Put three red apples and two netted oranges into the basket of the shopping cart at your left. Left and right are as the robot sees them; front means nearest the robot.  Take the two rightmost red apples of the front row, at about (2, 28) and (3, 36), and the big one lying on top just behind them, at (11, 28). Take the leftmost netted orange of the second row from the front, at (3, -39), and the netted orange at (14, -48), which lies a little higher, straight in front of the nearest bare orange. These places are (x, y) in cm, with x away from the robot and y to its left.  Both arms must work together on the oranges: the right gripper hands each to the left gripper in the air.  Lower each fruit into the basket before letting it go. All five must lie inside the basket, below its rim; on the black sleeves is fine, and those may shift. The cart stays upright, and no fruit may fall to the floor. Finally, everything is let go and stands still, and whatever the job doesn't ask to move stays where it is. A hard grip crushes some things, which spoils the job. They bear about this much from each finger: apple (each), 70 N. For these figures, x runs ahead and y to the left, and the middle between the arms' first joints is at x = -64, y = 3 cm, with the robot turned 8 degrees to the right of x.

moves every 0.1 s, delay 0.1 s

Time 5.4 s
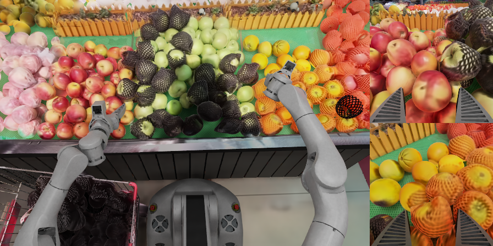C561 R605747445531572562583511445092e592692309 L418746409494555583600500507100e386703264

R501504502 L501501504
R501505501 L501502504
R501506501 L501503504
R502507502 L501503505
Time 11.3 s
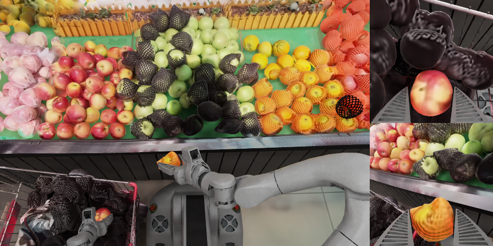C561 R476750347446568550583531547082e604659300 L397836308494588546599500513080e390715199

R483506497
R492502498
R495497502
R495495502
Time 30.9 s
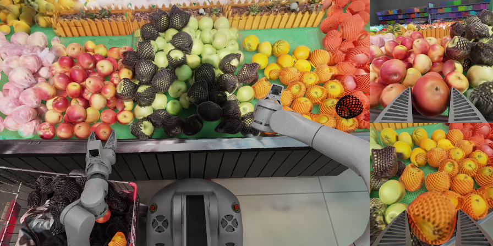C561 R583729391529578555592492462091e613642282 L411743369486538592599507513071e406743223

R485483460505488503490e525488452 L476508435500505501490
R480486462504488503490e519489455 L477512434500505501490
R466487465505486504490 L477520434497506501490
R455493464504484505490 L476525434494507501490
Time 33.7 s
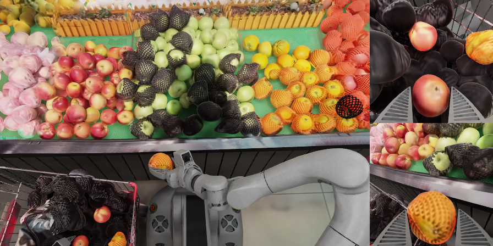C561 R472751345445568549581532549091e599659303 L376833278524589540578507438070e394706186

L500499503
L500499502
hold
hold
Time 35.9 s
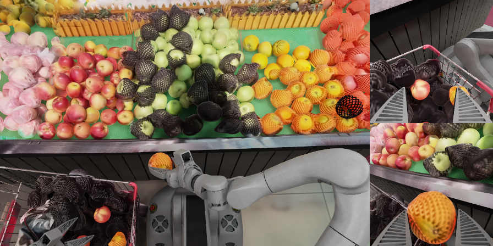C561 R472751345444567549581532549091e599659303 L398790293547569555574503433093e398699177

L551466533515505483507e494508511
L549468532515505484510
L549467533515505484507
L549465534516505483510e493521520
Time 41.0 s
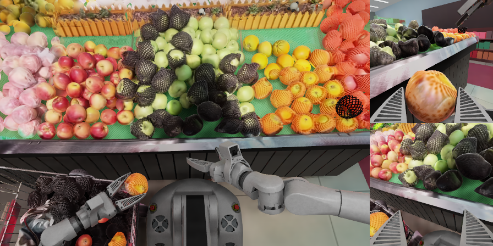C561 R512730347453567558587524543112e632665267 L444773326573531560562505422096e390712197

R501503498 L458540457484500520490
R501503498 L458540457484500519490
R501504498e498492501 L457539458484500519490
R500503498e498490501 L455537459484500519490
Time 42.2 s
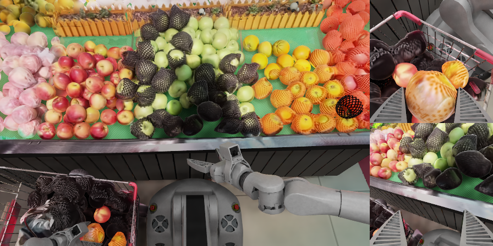C561 R512731347453567557587524543112e631661266 L396819285528593525558505419096e388693192

L496533506
L497527505
L497522505
L498518504
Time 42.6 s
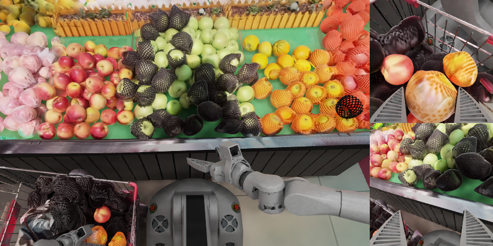C561 R512731347453567557587524543112e631660266 L396830286527593526559505419096e387700196

L498517503
L497510503
Re498495502 L496503502
Re498495502 L498500502
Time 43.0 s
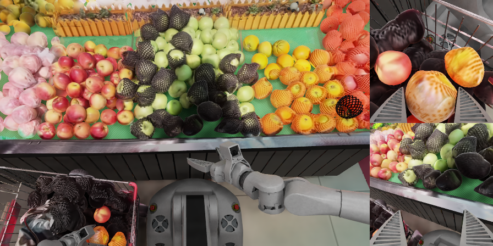C561 R512731346453567557587524543112e631660266 L396835286527593526559506419096e387702198

L498500501
hold
hold
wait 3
L500500500500500501514
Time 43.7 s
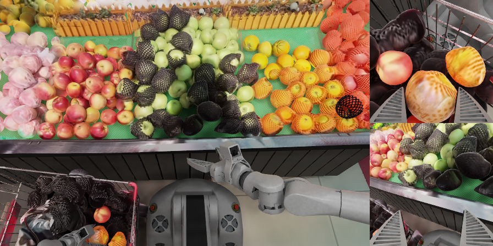C561 R512731347453567557587524543112e631659266 L395835287527593526558506419095e387702198

L500500500500500501514
L501500499500500500511
hold
hold
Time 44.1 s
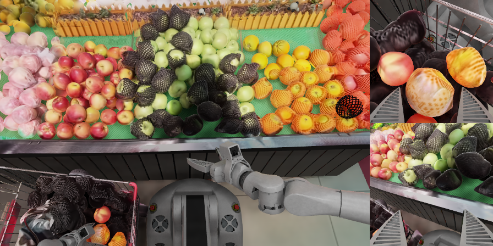C561 R512731347453567557587524543112e631659265 L395834287526593527558507419107e387702198

hold
hold
L500488500
L500476500
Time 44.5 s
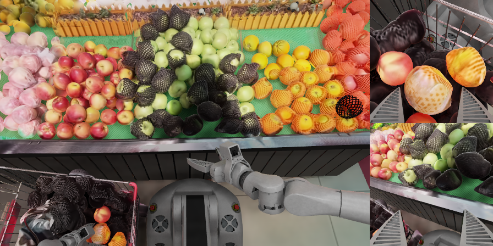C561 R512731347453567557587524543112e631659265 L394833287526593527558508419107e387700196

L503462498
L504452496
L506444501501497498500
L507441507504494497500
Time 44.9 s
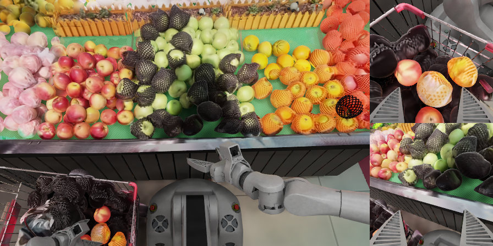C561 R512731347453567557587524543112e631659265 L394813289526592529559509420107e389695190

L509443520509489496500e520505468
L511447530513485495500e524517468
L513448542518482494500
L511449547520481494500
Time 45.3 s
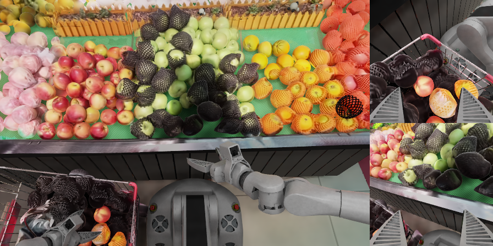C561 R512731347453567557587524543112e631659265 L398791300524584549574517435107e397699179

L511450548520480494500
L511449548520480494500
L512449548520480494500
L511449548520480494500
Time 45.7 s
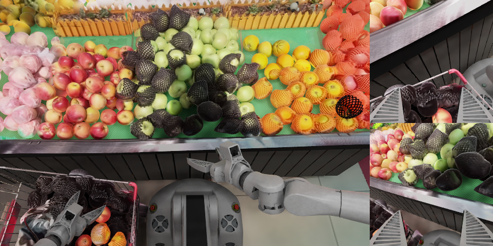C561 R512731347453567557587524543112e631659265 L402772319511566575590526464107e408714175

L512450550520480494500
L512451553520480494500
L511458558516480495495e508561557
L508465562513480497495e502561581
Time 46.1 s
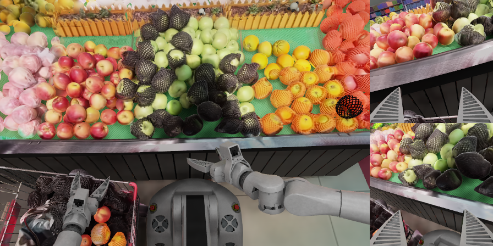C561 R512731347453567557587524543112e631659265 L406757340491545589597523498106e416736188

L506477562508483499490
L504482560505486500494
L500491554502488500491
L500496549500490500494
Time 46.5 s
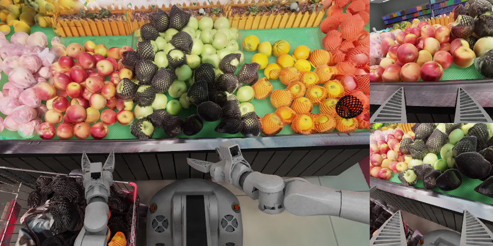C561 R512731347453567557587524543112e631659265 L409753362472540587595522520093e418752219

L501500540498492500493e486495560
L497500535498492501500e494495554
L496499531499493501495
L501500526499495500500
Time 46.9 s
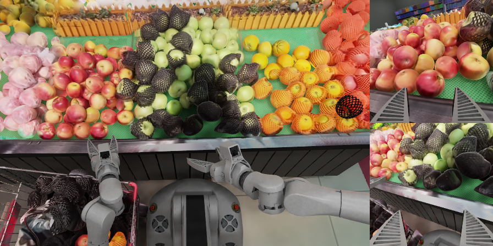C561 R512731347453567557587524543112e631659265 L409755375463542583593523530085e417753240

L502499515
L501498506
L501499502
hold
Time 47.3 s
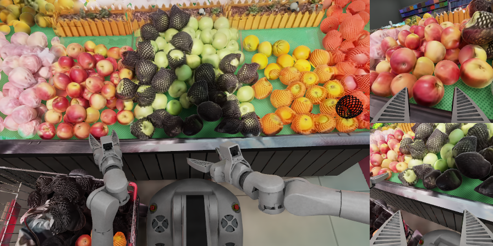C561 R512731347453567557587524543112e631659265 L409754379461543582592523532083e418753246

hold
hold
hold
hold
hold
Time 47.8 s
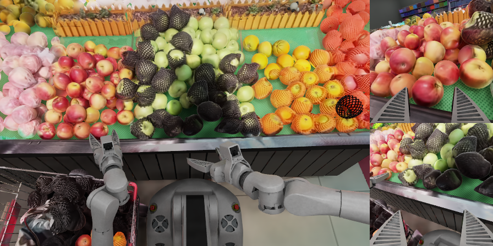C561 R512731347453567557587524543112e631659265 L409754379461543582592523531083e418753247

hold
L497505503500498501500
L493510506500496501500
L490511508500495501500
L490510508500495501500
L490508510501496501500
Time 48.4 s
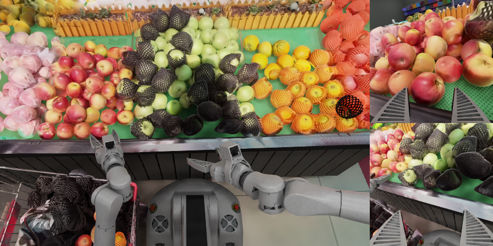C561 R512731347453567557587524543112e631659265 L407760381457543579590525536083e419753248

L490506511501496501500
L493502507e512505507
L495501506501498500500e514506506
L499505505500498499500
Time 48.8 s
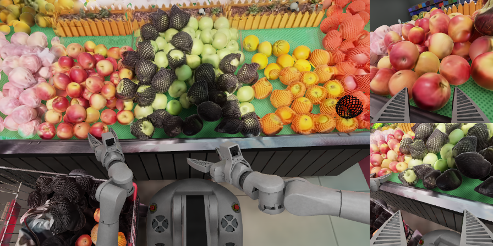C561 R512731347453567557587524543112e631659265 L404762384453542577588526539083e420753250

L498504505
L497501505
L497500505
L497501505
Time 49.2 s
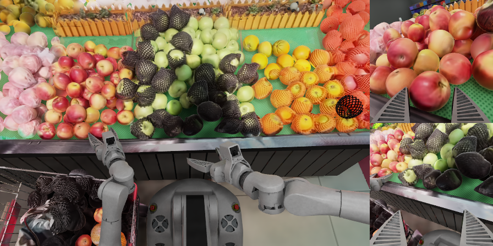C561 R512731347453567557587524543112e631659265 L403764386452543576587526541083e422754251

L497501506
L498502506e505502502
L499501504e506503502
L502500502500500499492
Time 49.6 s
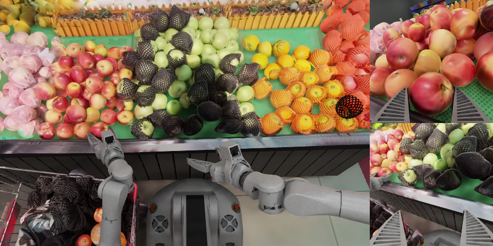C561 R512731347453567557587524543112e631659265 L401764387451542576587527541084e422754252

L502500501500500499492
L502500501500501499484
L501500501501501500484
L502500501500501500484
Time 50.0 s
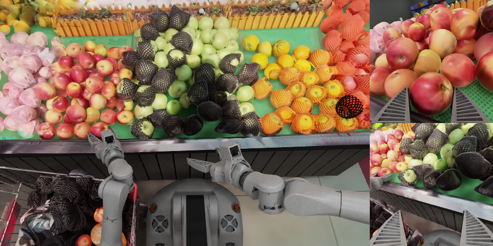C561 R512731347453567557587524543112e631659265 L401764387451543576587527541081e423754252

L501500501500500499492
L501500501500500499492
L502500501501500500492
hold
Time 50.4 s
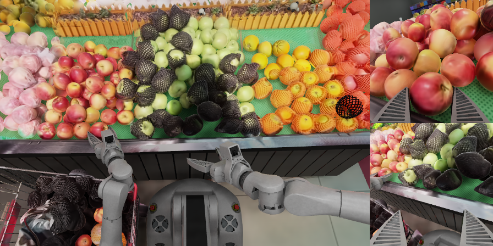C561 R512731347453567557587524543112e631659265 L401764387451543576587526541081e423754252

hold
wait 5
L500496501
L500492500
L500489500
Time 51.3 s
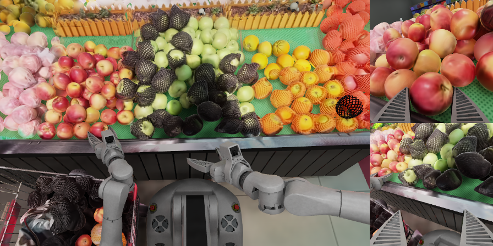C561 R512731347453567557587524543112e631659265 L401764387451543576587527541081e423754252

L500487501
L500484502
L500481502
L500475503502502498490
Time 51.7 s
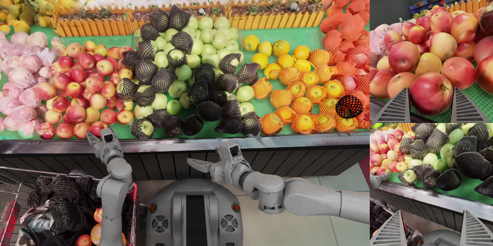C561 R512731347453567557587524543112e631659265 L401760387451543576587527540081e422753254

L500471505503505497490
L502465496503511497490
L501459487504515498490
L500469461502516501490
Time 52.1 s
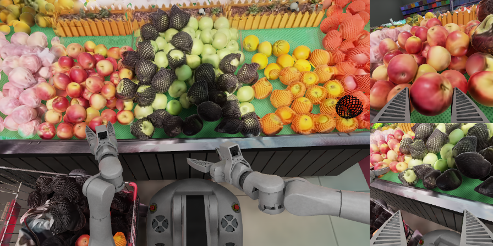C561 R512731347453567557587524543112e631659265 L403748386466543584594519529081e413748249

L507487442498516503490
L513504434495517504490
L514509433494517504490e467454407
L517522435491518504490e473442406
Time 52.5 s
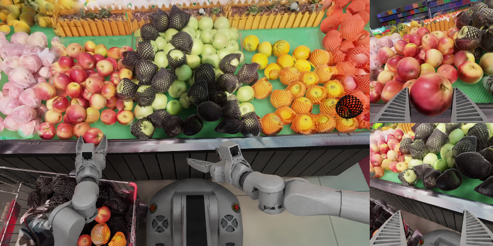C561 R512731347453567557587524543112e631659265 L405743363484544588597523506081e398735222

L518533439489519504490
L516547443486519503490
L515554446484518502490e495437448
L512559451483517502490e492440469
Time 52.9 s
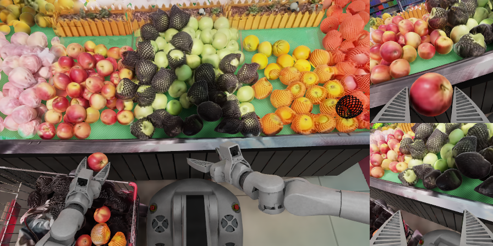C561 R512731347453567557587524543112e631659265 L411757341504558581594525477081e392714196

L509563455482517503490
L509562458482517503490
L509559460483517503490
L509559461484517502490
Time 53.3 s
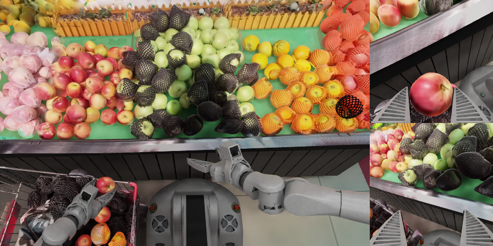C561 R512731347453567557587524543112e631659265 L413781324518576562585520451081e388696192

L509559461484517502490
L507557466486516502490
L507555471489514502490e491502525
L505552483493509501490e495513521
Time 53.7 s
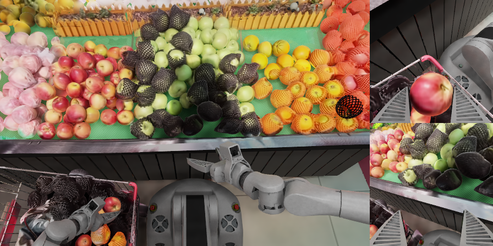C561 R512731347453567557587524543112e631659265 L416805309527587540572510431081e384691201

L504546496497505500490
L500538505
L499534507
L499526507
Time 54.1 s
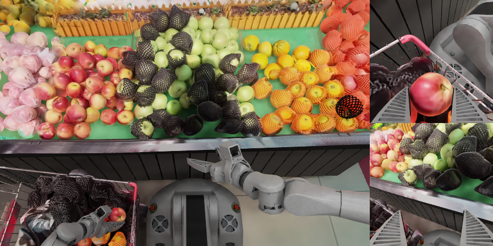C561 R512731347453567557587524543112e631659265 L417824306529589536570506428080e382696208

L499520507
L500516507
L500514507
L500506507
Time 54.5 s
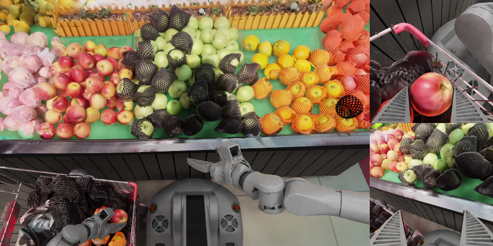C561 R512731347453567557587524543112e631659265 L417832306528589536569507428080e382699212

L500499506
L501498504
L501498504
L501498503
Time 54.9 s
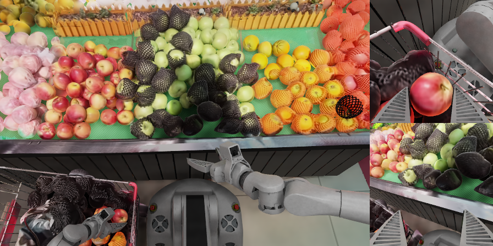C561 R512731347453567557587524543112e631659265 L416833307528589536569507428080e382700213

L501498503
L501499502
hold
hold
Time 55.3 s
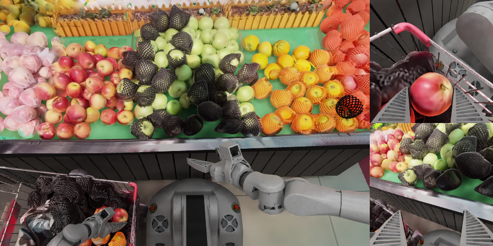C561 R512731347453567557587524543112e631659265 L417832308528589537569508428080e382700213

hold
L500500500500500500514
L500500500500500500514
L500500500500500500511
hold
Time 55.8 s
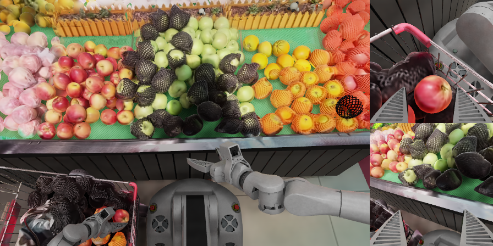C561 R512731347453567557587524543112e631659265 L417832308529588537569508428091e382700214

hold
hold
hold
L500488500
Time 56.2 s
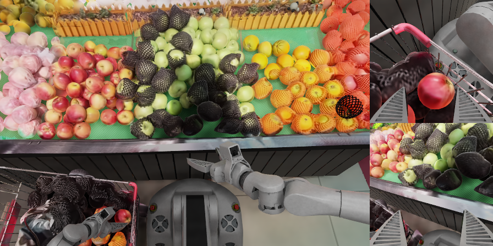C561 R512731347453567557587524543112e631659265 L417832308529588537569508428092e382699213

L500477500
L502465494
L502457491
L507449490501494497500
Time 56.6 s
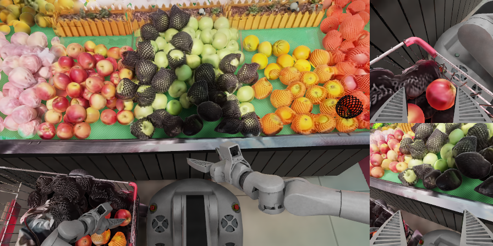C561 R512731347453567557587524543112e631659265 L416816311528588539568510428092e383696206

L510445490503488495500
L514449491506481493500
L515454495508476491500
L516461497510474490500e544537441
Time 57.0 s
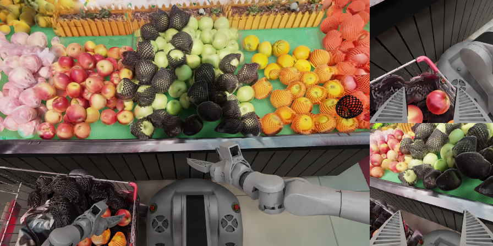C561 R512731347453567557587524543112e631659265 L420798310526582550581510443092e389695191

L515466500511473491500e552542447
L515471501510476491500
L512476501508480492500
L509483500506485493500
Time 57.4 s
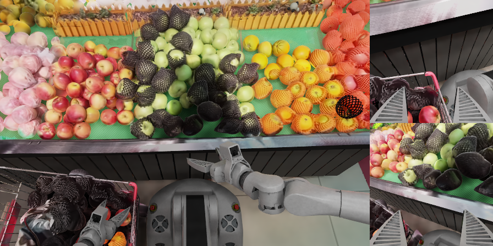C561 R512731347453567557587524543112e631659265 L427784311513570570597505478092e408708172

L508488499505489495500
L505494499502494497500
L502497499e502497498
Le497495500
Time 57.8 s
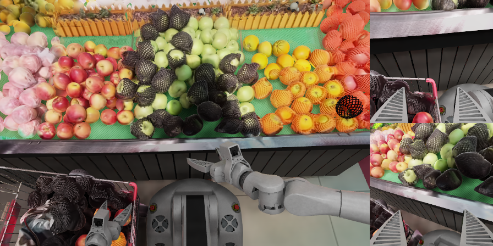C561 R512731347453567557587524543112e631659265 L429780311509567574599501488092e416712167

L501501498
hold
hold
hold
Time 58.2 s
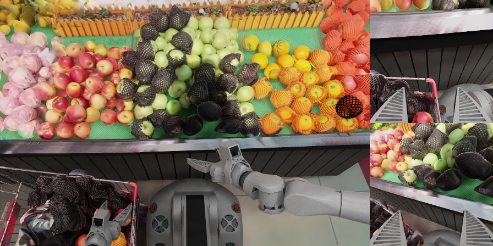C561 R512731347453567557587524543112e631659265 L429780311509567574599501488092e416712167

hold
hold
hold
hold
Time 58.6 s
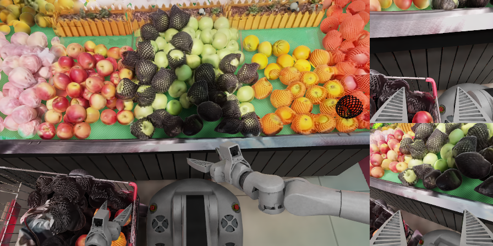C561 R512731347453567557587524543112e631659265 L429781311509567574599501488092e416711167

hold
hold
hold
hold
